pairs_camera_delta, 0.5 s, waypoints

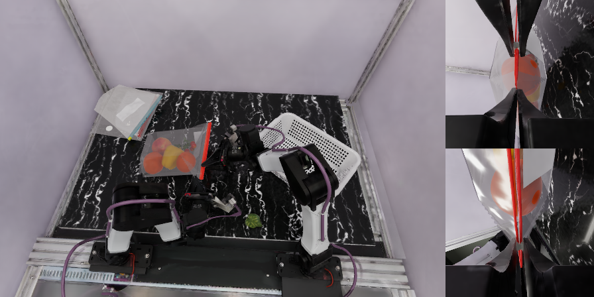R -60 56 986, -93 9 34, 33 61 73, 7. L -91 109 955, 13 -81 58, 23 59 77, 2. Camera 967, 0 -55 -83

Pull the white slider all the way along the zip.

R: position x=+12 y=-54 z=+40 rotation rx=+0.4 ry=+2.3 rz=+1.6 grip=-7 | L: position x=+4 y=+1 z=-1 rotation rx=-0.1 ry=+1.3 rz=+1.3 grip=-2
